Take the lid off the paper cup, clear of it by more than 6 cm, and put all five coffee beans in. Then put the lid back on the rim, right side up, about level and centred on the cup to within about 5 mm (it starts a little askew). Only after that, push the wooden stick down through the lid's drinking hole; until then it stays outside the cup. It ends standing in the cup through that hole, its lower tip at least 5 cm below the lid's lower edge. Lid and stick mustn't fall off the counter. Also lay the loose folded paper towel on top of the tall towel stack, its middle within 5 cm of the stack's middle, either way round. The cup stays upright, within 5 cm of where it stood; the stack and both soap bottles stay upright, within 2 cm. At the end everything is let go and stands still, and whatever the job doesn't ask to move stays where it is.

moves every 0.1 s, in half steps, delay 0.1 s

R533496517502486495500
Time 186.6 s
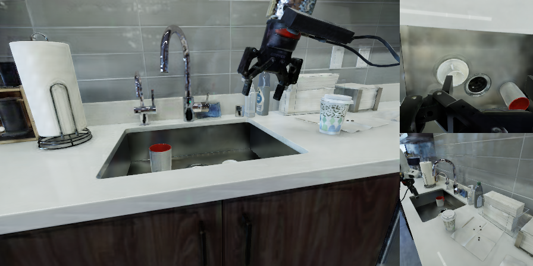C518 R541523367478597511406482471088e633417281

R563494533503472492500
R617488561504454485500
R655482580505444482500
R678474590504440480500
R686468591505440482500
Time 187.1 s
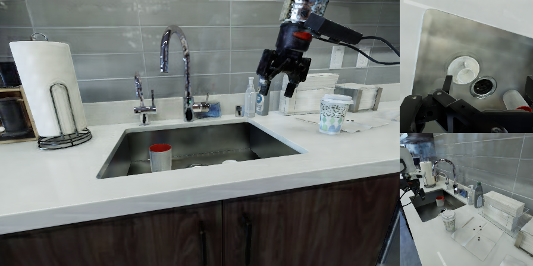C518 R563523380483598508417490446088e636417282

R683468590505442482500
R679468588504442485500
R678472589501440484500
R678474589501438484500
R661482588501438484500
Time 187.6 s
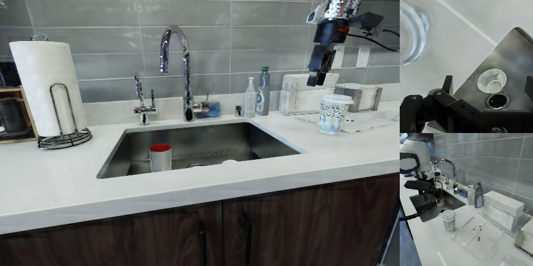C518 R598519397488599506441498419088e639417285

R646492584498438483500
R609508567497450486500
R579522552496460488500
R545520533497474490500
R526510521496484493500
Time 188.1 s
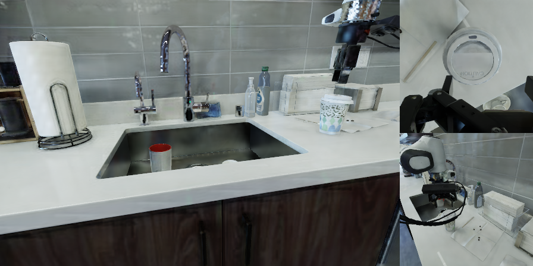C518 R615521406492600504462501407088e639418290

R513498513499490494500
R510492511500494496500
R509490509500494496500
R509490509
R507492505
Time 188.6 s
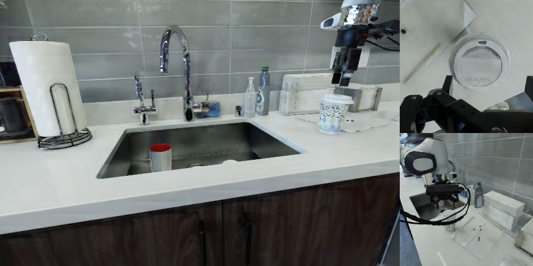C518 R616521407494600504466502406088e638418293

R506496504
R505500502
hold
hold
hold
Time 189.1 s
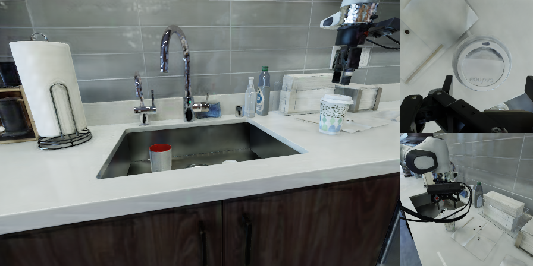C518 R617521408495600503467501406088e638418293

hold
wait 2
R498516501500496500500
R499532503500490500500
R499550503500492500500
R497564504
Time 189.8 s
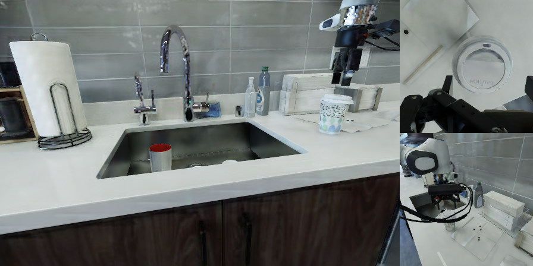C518 R617524408496600501470500405088e637419295

R497558504
R496548502
R495528503504500504500
R494516501505502506500
R494506501505502506500
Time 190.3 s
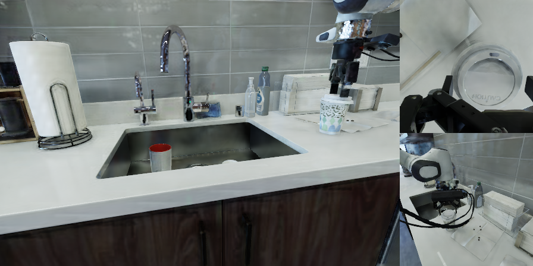C518 R618531408498600500471500404088e636419299

R494504501505502506500
R493504499505502506472
R491504500505502506472
R492504497504502507474
R495502494503502505484
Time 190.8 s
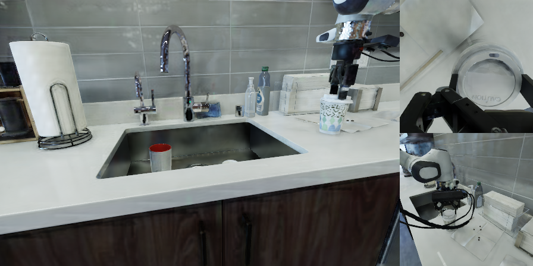C518 R617531409496600502471501404074e636419298

R496502493502500504486
R496502493501500502486
R496502493501500502487
R497502495
R498502496
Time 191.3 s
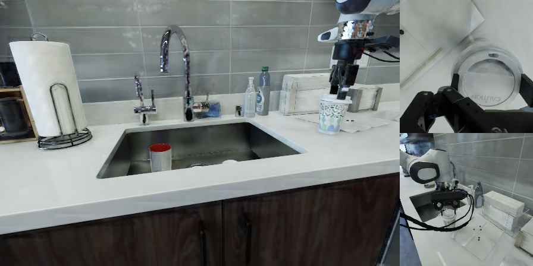C518 R617531409495600504471502404073e636419297

R498502496
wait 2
R499480498
R499458498
R514442497
R531428496
R575440494500504500490
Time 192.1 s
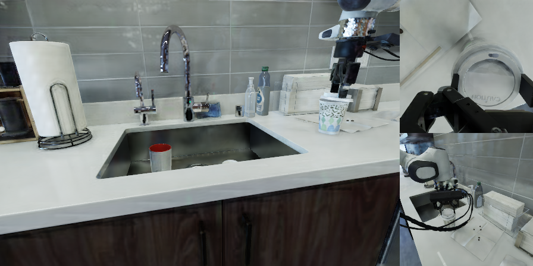C518 R618527407493600504470501405073e638419295

R616458492502504499490
R645494486503504496490
R655524479502504495490
R641568477500500487490
R624600481502496481490
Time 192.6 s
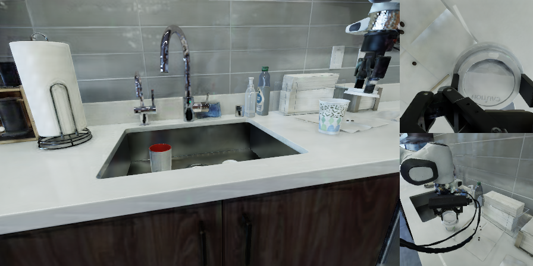C518 R642531403493600504467501406073e641418293

R600618486500494478490
R584626494498492474490
R564606504498494479490
R548586512497494481490
R536556518500496487490
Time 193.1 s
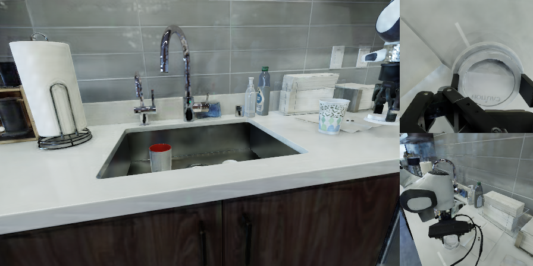C518 R653553399501600502469503405073e640420300

R529534522501496488490
R524518522503496492490
R521510521502496495490
R519504520502498495490
R516504519
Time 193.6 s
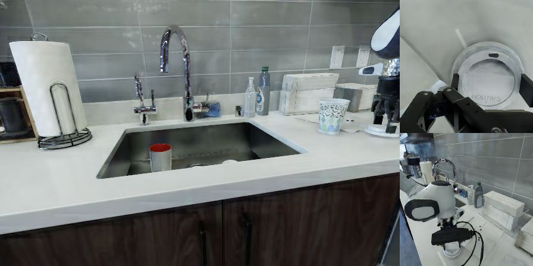C518 R654558399503600502470503405073e639421305

R516502519
R514500520
R513500518503498496515
R513500518503498496515
R513500518501498497515
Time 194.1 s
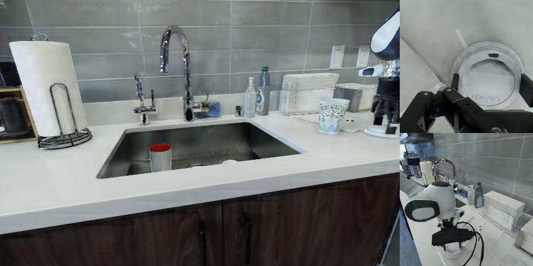C518 R654558399504600502470503405085e639421306

R513498518501498497507
R512496516
R508494516
R504496513
R500496509
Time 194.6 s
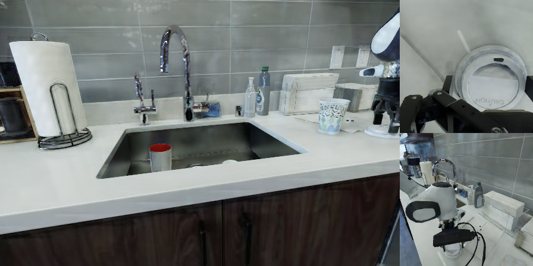C518 R656558401505600503471505404088e638422307

R500498504
R500500500
hold
R502500495
R500498496
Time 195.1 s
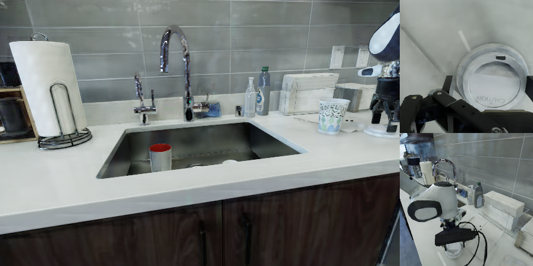C518 R656558402505600503471504404088e638422307

R500498496
R500498496
R500498496
R500498496
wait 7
R500466500
R498434501
R488420517501504502493
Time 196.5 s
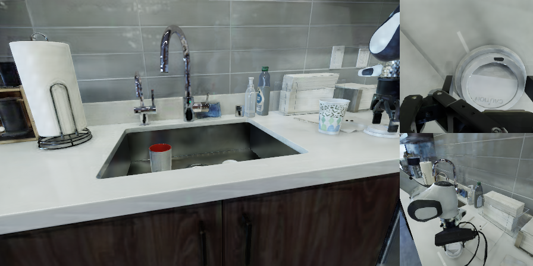C518 R656554402505600502473503404087e639421306

R478418533501506502493
R455438576502510504460
R432462616500510504464
R412490651498512505460
R399514675496514506460
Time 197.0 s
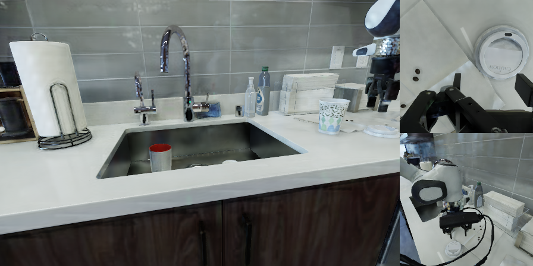C518 R648540417502600504470505405056e637423309

R405538669494514505464
R415552658494512505473
R439568621495512503481
R457576590497510504491
R472562556497508504500
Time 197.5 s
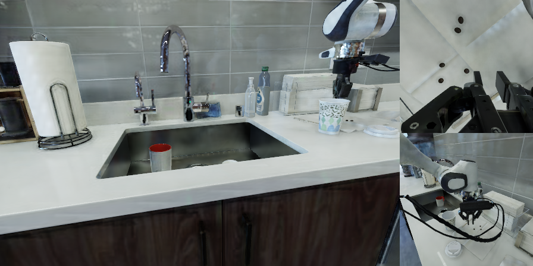C518 R637546438501600502466502406024e630431325

R481544534497508504500
R485526523500508504500
R486516516500506504500
R484514512500506504500
R483516511500506504500
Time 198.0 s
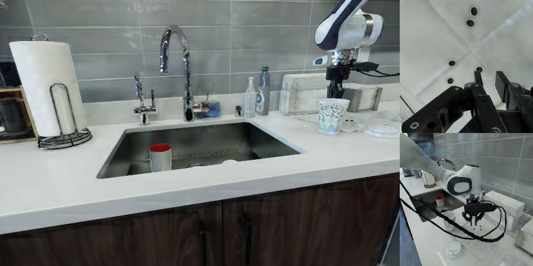C518 R636548440501600501465502406024e629435331

R487516509500506504500
R490514507
R496510504
R500504504
hold
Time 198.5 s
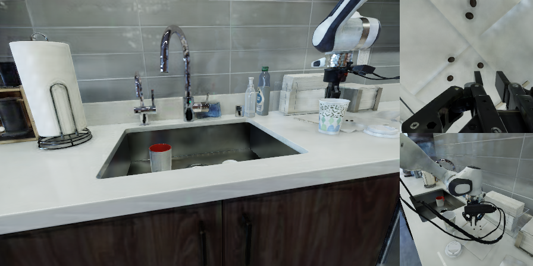C518 R634551441500600501463501407024e628436332

R501496502
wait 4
R508514498
R515530499
R513538500
R509544500
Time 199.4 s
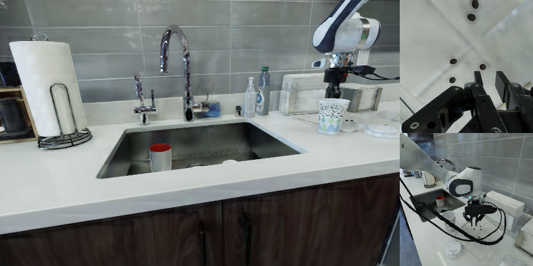C518 R636552442500600501462501408024e628437333

R504538498
R501532497
R499524498
R501520497
R501516497
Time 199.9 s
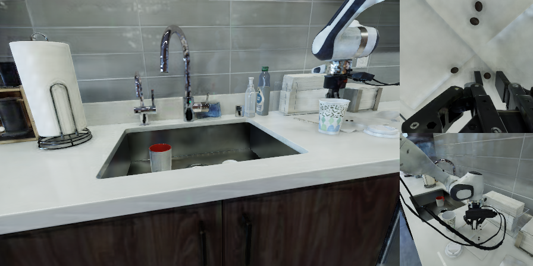C518 R636557442500600501461501408024e628439335

R501514497
R501512497500494500476
R500510496500494500476
R501508497502494499479
R503506496502494499488
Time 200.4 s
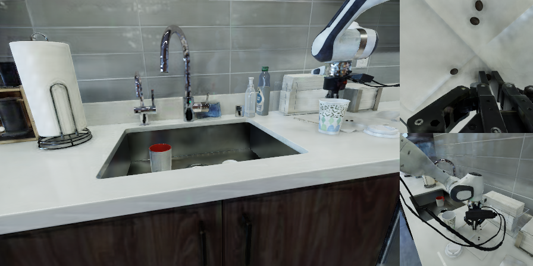C518 R636558442500600501461501408007e628439335

R503506496502494499493
R503506496500496500493
R502506495500496500493
R502506495
R502506495
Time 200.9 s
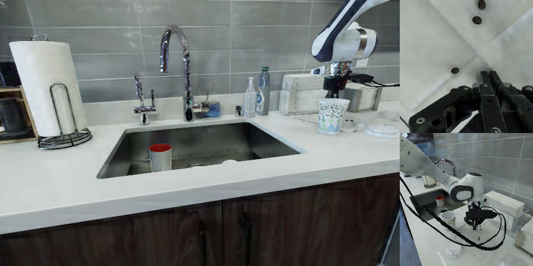C518 R636558442500600501463501407007e628439335

R502506495
R502506495
R502506495
R502506495
R502506495
R502506495
R502506495
R502506495
R502506495
R502506495
R502506495
R502506495
R502506495
R502506495
R502506495
R501476493
R501446493
R489404474
R478364455496502502493
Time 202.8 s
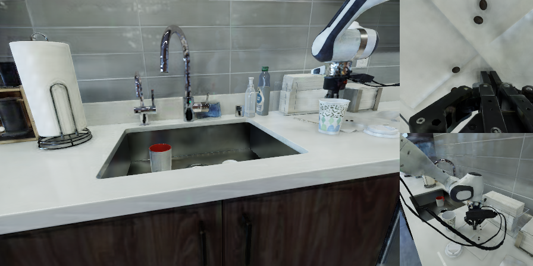C518 R636556443499600502464502407007e629437333

R462336427
R450322404494504501493
R442340383496506500493
R442364373495506498493
R442408364496506496493
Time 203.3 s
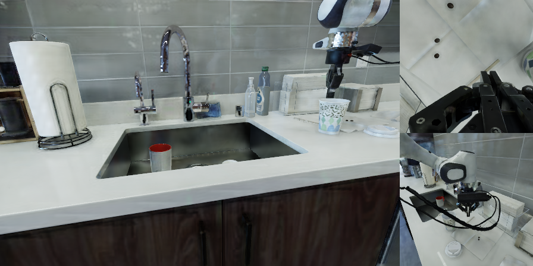C518 R626529431496600501465500406007e631427318

R444440360497504495493
R453480374498504492493
R463504389501504493493
R481536425503506492493
R495560453504506494493
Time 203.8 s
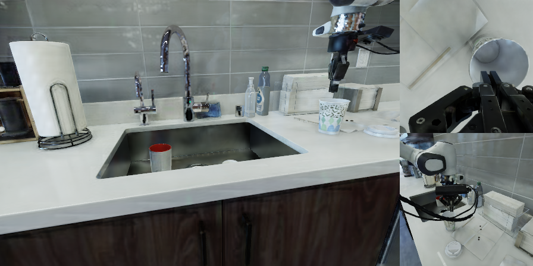C518 R616528410497600500465499406007e634420302

R504564476504506494493
R508560489502506495493
R506540499502506495493
R504526507502506495493
R503510510503504496514
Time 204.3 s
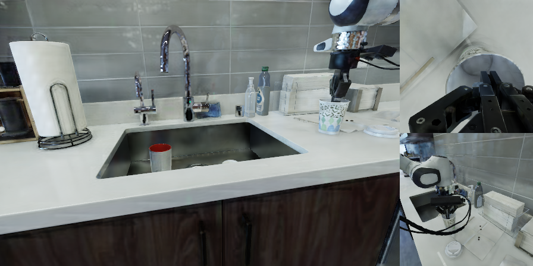C518 R616540407498600500465500406007e634420301

R501498511503504496508
R500492509503504496507
R500488509
R502488508
R502488508
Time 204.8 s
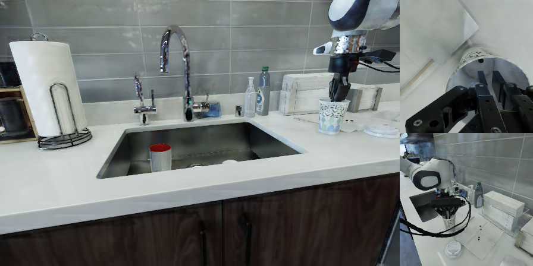C518 R616540407498600501465500406015e634420302

R501488506
R501488506
R503490505
R504492503
R504494500
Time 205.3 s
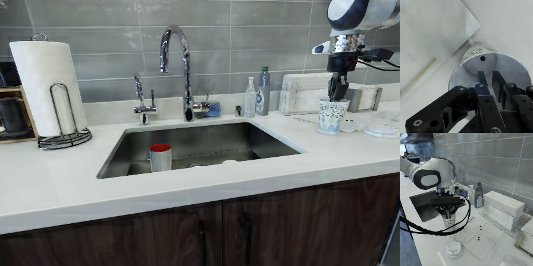C518 R616539409500600502464502407015e634420302

R504496498
R503498496
R500498496
R499500494
R500500496
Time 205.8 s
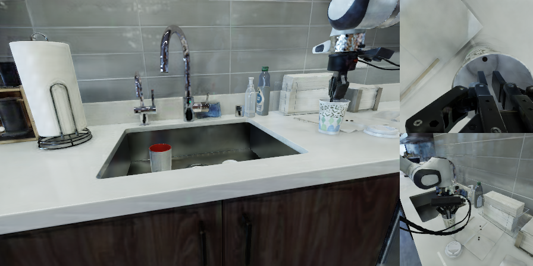C518 R616539409500600502463502407015e634420302

hold
hold
hold
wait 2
R500472500
R500444500
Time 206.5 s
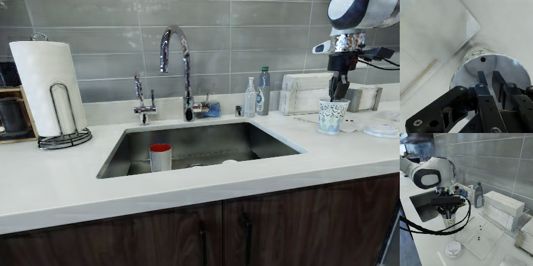C518 R616538408500600501464501407015e634420301

R503420505
R505408511498500501500
R519422533497498504500
R530442557496496504500
R550478591493490504500
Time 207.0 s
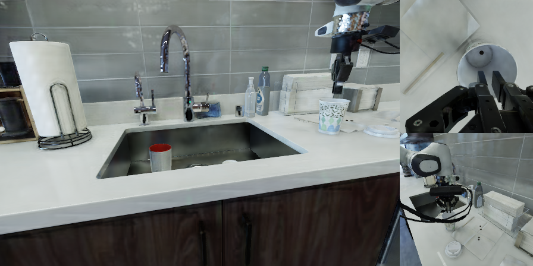C518 R620521412500600501464500407015e635420302

R559508620492486506500
R563554645494484505509
R564588658497484504509
R559618656498482501507
R554632654503482501500
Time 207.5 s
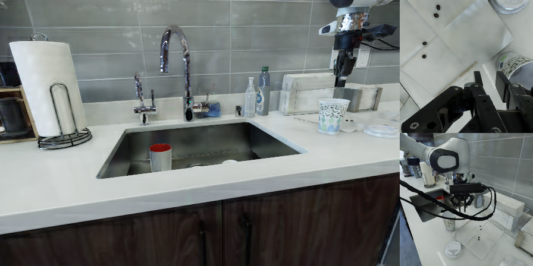C518 R634528432500600498471498404024e632427318

R545630641505482502500
R537624625505484502500
R522606594506486504500
R509592572505490506500
R498564550505492506500
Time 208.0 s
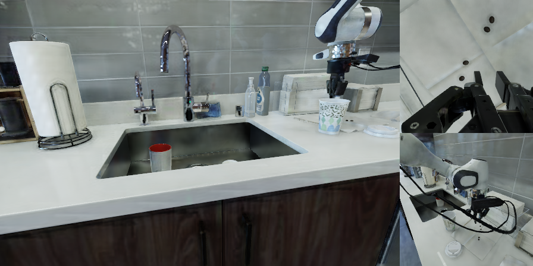C518 R641545446503600499478499402024e630438334

R494540537506496508500
R492524529506496508500
R490518525504498509500
R491518522504498509500
R492522520504498509500
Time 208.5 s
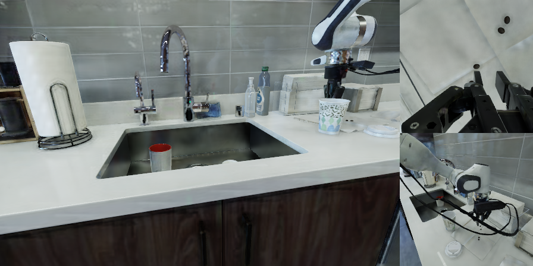C518 R640548449502600500479500402024e630441338

R497522517504498507500
R499518512
R499510507
R497502504
R496496502
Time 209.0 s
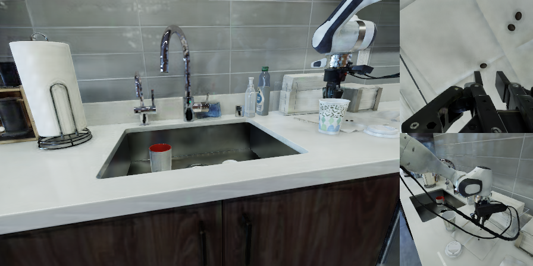C518 R640551451499600501480501402024e630442339

R497496499
R499496498
R500498496
R500498496
R500498496
R500498496
R500498496
R500498496
R508514494
R516530492
R517538494
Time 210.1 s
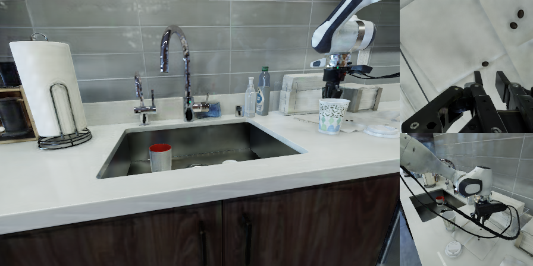C518 R640551451499600501480501402024e630443340

R513542496
R508538498
R503532501
R501526502
R501522502
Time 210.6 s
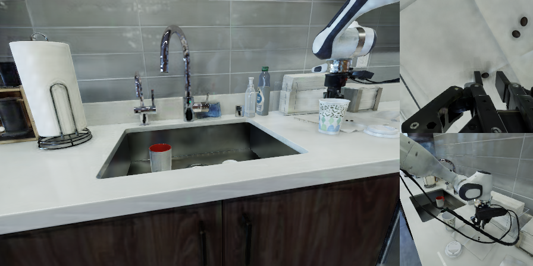C518 R642556451500600500479500402024e630444341

R500518500
R500516500
R500514500503498501476
R500512500503498501476
R500512500501498502479
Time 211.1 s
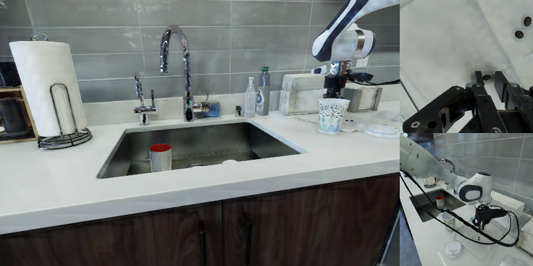C518 R642558451500600501480501402012e630445341

R502510499501500502488
R502510499
R501510497
R501510497
R501510497
